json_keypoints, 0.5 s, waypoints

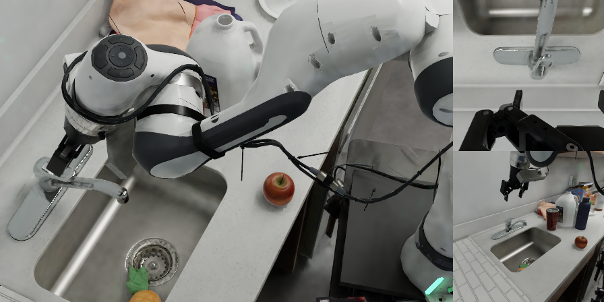R 681 51 257, 40 -11 -91, 26 97 0, 88. Camera 289 636 1252, 11 -53 -84, -98 -20 -1
{"arm": {"points": [633.3, 63.7, 366.0, 667.4, -1.6, 256.9, 695.6, 102.9, 256.9]}}

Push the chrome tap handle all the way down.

{"done": true}
